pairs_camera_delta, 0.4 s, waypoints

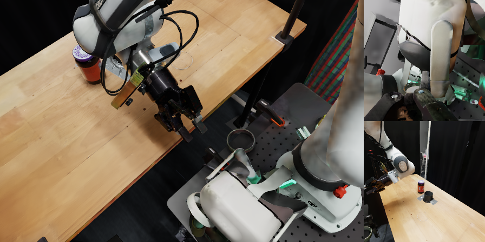R 29 29 638, 58 81 -3, -53 40 74, 53. Camera 770, 0 -45 -89

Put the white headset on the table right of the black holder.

position x=-5 y=+2 z=-9 rotation rx=-0.4 ry=-0.3 rz=+1.4 grip=-1
